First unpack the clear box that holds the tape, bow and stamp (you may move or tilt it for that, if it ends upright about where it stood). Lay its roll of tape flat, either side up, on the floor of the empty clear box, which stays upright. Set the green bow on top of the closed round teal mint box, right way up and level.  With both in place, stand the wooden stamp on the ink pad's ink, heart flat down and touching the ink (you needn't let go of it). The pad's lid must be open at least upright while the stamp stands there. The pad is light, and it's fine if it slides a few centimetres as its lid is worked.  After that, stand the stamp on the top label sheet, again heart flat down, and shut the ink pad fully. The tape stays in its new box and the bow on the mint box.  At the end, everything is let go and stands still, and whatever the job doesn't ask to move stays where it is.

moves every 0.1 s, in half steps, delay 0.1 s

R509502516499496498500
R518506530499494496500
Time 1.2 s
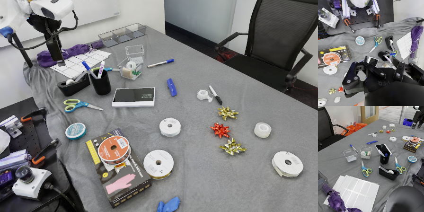C542 R412582401484596524467472590088e318482340

R532510553496488493500
R544512570495484491500
R561516598494480489500
R574522617494476487500
R583526633492472488500
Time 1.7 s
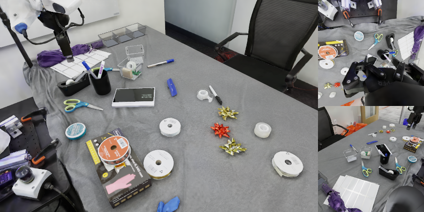C542 R418584412489597520457477587088e326480345

R588528640492470488500
R591530643492470488500
R593530642492470488500
R594530640491470486500
R595530637491470484500
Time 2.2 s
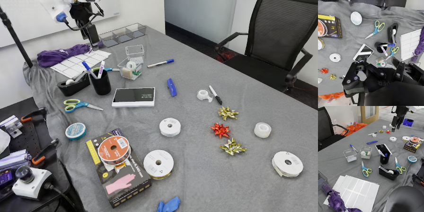C542 R431589436494599514441485579088e345478362

R597528636490470482500
R597528636490470482500
R592526626491472484500
R584524616491474486500
R570518591494478489500
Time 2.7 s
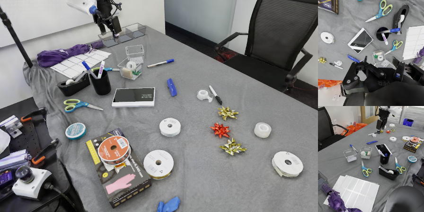C542 R444594459502600509427495569088e360482378

R558512569495484491500
R541504541496488493500
R528498522496492495500
R516494511497494497500
R510492505
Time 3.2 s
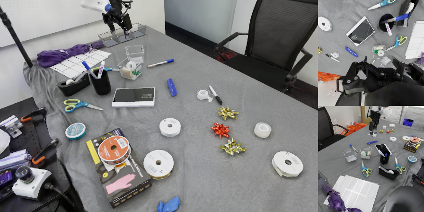C542 R450596467505600507423499564088e366486386

R507492502
R504494501
R503496501
hold
hold
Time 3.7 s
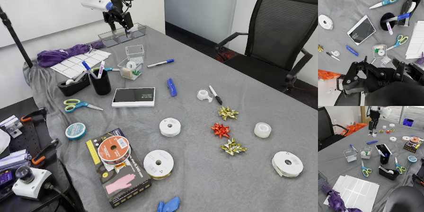C542 R451595468506600507422500563088e366486386

hold
hold
hold
hold
hold
R492514507502498499474
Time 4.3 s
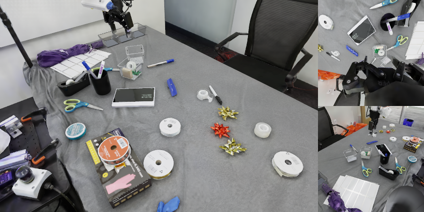C542 R451595468505600506422500563088e367487387

R486528515502496499474
R475550525504494499477
R469568533503492497487
R457594548507490496500
R448612555507486496500
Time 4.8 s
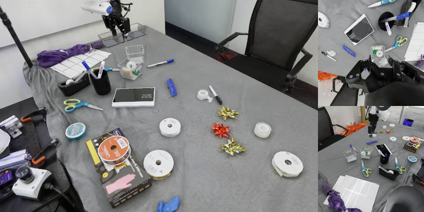C542 R448601472504600506420500560063e368488390

R442626559508484493500
R440630560508484493500
R446618553508486493500
R452604547507488496500
R468576536507490496500
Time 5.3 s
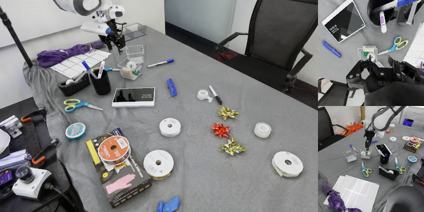C542 R435626484505599509414499550063e372495399

R479554526507494496500
R492528515506496494500
R502510508504498494500
R505498503505500496500
R507494502505502496500
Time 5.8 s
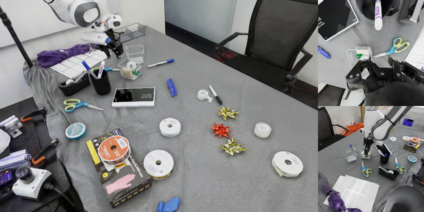C542 R432633487505599510412500547063e373499404

R507494502505502496500
R506496500
R504496499
R501498496
R499500492
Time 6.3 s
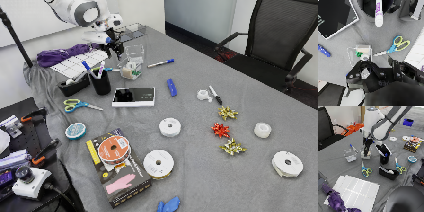C542 R433632488506599512412500547063e373499404

R497500490
R498500492
R496498495
R497496497
R497494499
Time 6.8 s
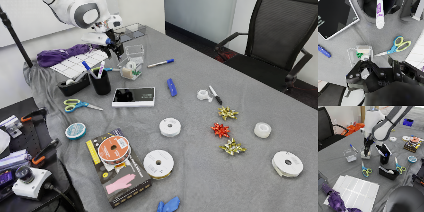C542 R433633487507599512412500548063e373499404

R497494499
R497496499
hold
hold
hold
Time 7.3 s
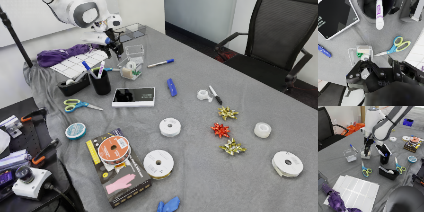C542 R433632487507599512412500548063e373499403

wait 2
R501520504
R502540506
R502540506
R503548510
R504550513
R505542515
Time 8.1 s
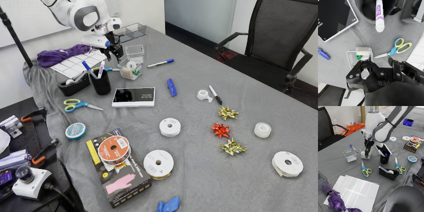C542 R432637486506599512412500548063e374500404

R506536517
R504532520
R507530521
R507532523
R511532522
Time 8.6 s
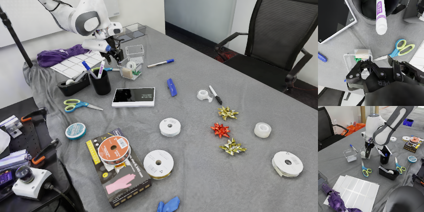C542 R432641486506599512412500548063e375502406

R513534521
R516530518
R520526517
R520522515
R518518515
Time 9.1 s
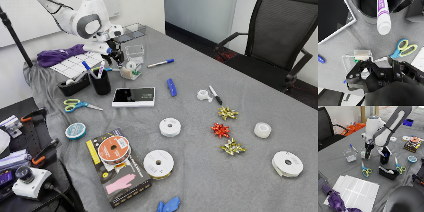C542 R432644486506599512413500548063e376504407

R516514516
R516514518
R516512518
R513512515
R509512510
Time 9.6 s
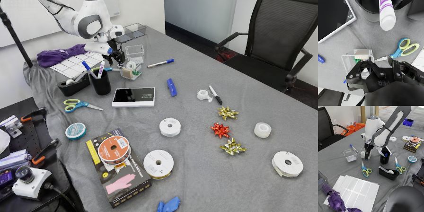C542 R433645488507599512413500549063e377505408

R506508504
R503502501
hold
R499496498
R497496499
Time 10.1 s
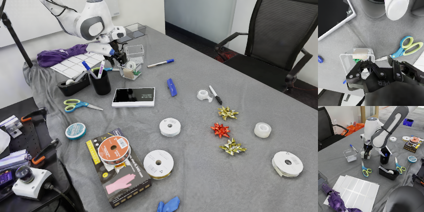C542 R434646488507599512413500549063e378507409

R497496497
R497496497
R497496497
R497496497
R497496497
R497496497
R496484495
R494474496
R493458492
R488448489
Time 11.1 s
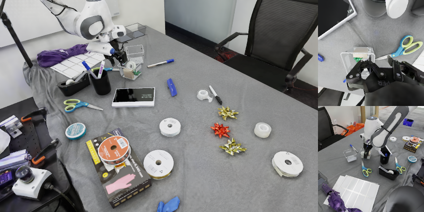C542 R435644489508599513412500548063e377505408

R487426479
R486408469
R514430451495500504500
R542458436495500504500
R557490431496500506500
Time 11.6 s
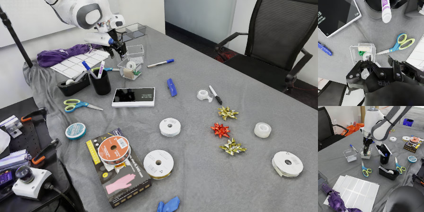C542 R438631487509599514412501548063e375500403

R560512434496500506500
R545518450496500506500
R528518470
R509514489
R498512501
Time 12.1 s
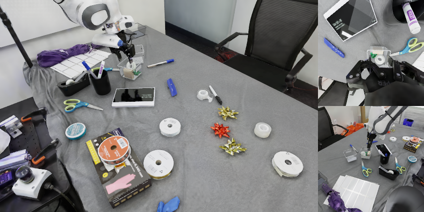C542 R449631477509599513412501548063e378499399

R494510506
R494510506
R494510506
R497508505
R500506506
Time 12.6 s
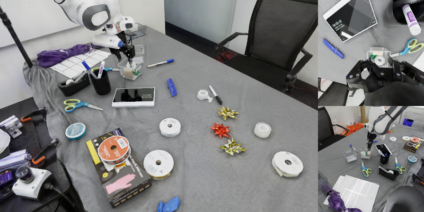C542 R448632476507599512412500548063e379499399

R501504504
R503502503
hold
hold
hold
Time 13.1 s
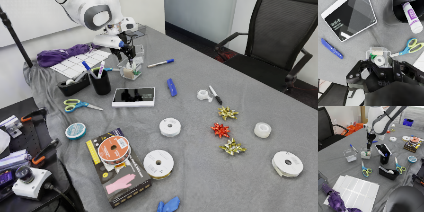C542 R448633477506599512412500548063e379501400

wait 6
R498516501
R499534504
R499534504
R502542508
R508540512
R511538515505500496500
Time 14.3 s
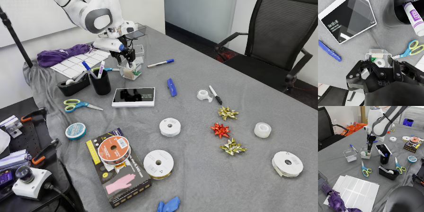C542 R447637476505599510412499548063e381502401

R512534517504500494500
R511530515504500494500
R511526515504500494500
R511524513
R511522513
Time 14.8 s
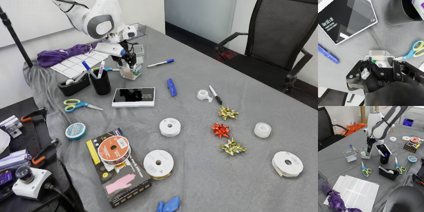C542 R448643477505599511412499548063e383505403

R511522513
R509518514
R508512512
R508508512
R508504512
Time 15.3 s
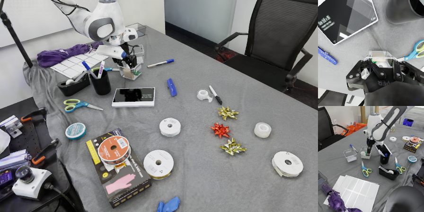C542 R448645477505599511412499548063e384507404

R508504510
R508504510
R505504509
R504504505
R501502504
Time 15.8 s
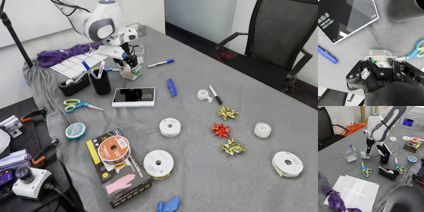C542 R449646479506599512412500548063e384508404

hold
hold
hold
hold
hold
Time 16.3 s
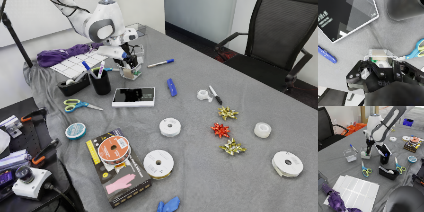C542 R449646479507599513412500548063e384508405

hold
R501500496498500501492
R501500496498500501492
R501500496498500501494
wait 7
R500504500
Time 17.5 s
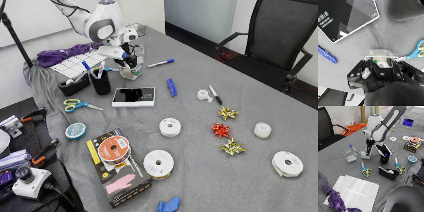C542 R449646479507599512412500548055e384508405

R501510502
R501510502
R503510501
R503508501
R503504503
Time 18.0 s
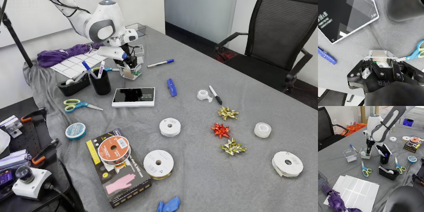C542 R449647479506599512412500548055e384508405

R503502503502500499460
R503502503502500499460
R503502501500500500460
R500504500500500500460
R501502502500500500460
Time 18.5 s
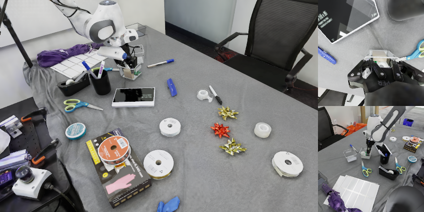C542 R449647479506599512412500548051e384508405

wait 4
R500484500
R500466500
R500428500
R497394499
R494362496
R491342492
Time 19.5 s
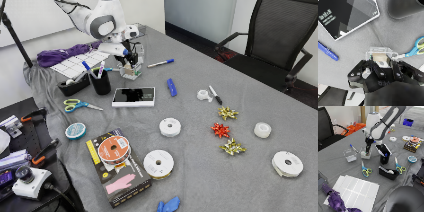C542 R451639481507599512412500547051e382506403

R488376489
R485420486
R484462484
R482490483
R482496483
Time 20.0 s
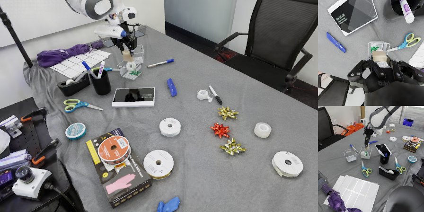C542 R451624481507599512412500547051e378499399

R484494484
R488490489
R491488492
R494486494
R495490497
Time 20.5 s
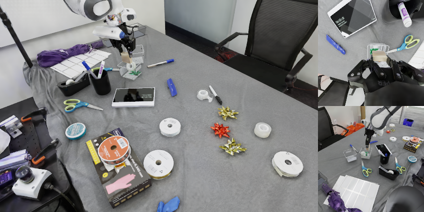C542 R450624480506599512412500548051e377498398

R497494499
hold
R501504502
R501504502
R501504504
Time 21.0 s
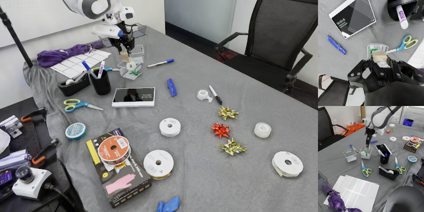C542 R449623479506599512412500548051e376497397

R501504504
R501504504
R503504503
R503504503
R503504503
R523504480492492501490
R543504457481486500490
R553502449477482501490
R569502442473478502490
R574502438473476502490
R574504442473476502490
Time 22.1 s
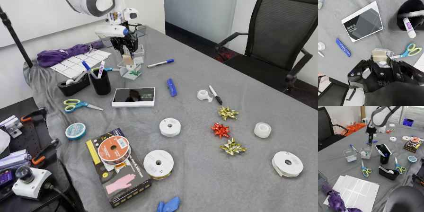C542 R454623470506600500409505541051e378498398

R575510440473474502490
R577512439472474503490
R569514448474476504490
R573516447472474505490
R574518444468472504490
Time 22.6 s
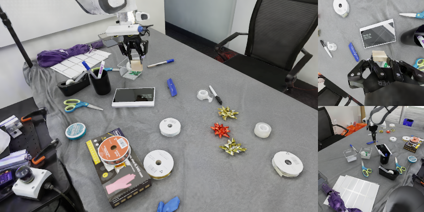C542 R465624457506598483404511527051e382502399

R565516454472476505490
R569520452472476505490
R572522449472474505490
R567520453474476504490
R571520447472474505490
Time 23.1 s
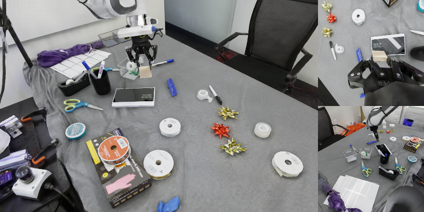C542 R476627446508594466401513511051e387508402

R572522445470474506490
R568518450474476504490
R569520448472476505490
R572522445470474506490
R565520449472476505490
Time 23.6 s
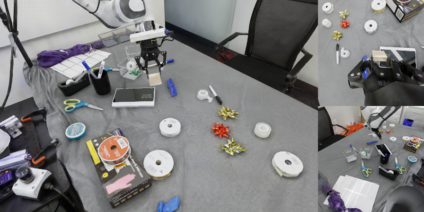C542 R486630435513586452401512495051e391516405

R569526448470474506490
R570530445466472507490
R556526459473476507490
R547546470470474506490
R539562479466472505490
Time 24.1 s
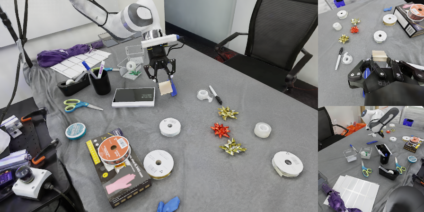C542 R497635423521576438403508477051e395526408

R528552489472478505490
R518558498474480504490
R515556506476482504490
R513540506482486504490
R513534506489490504490
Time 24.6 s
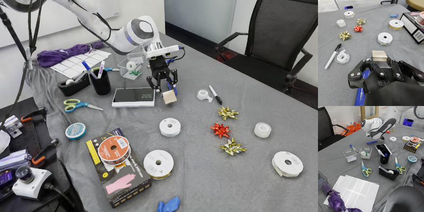C542 R499645421528566430406502465051e397535412

R512530504492494502490
R511518503495496504490
R511510503495496504490
R509504503497498503520
R508502504497498503520
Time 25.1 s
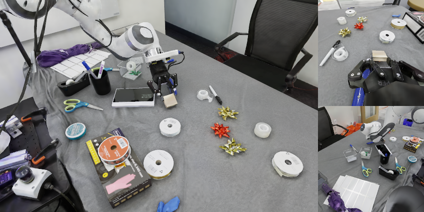C542 R500649422529565429407502464051e397540413

R505500503497498503520
R505502503497498503512
R503504501
R503506501
R501504502
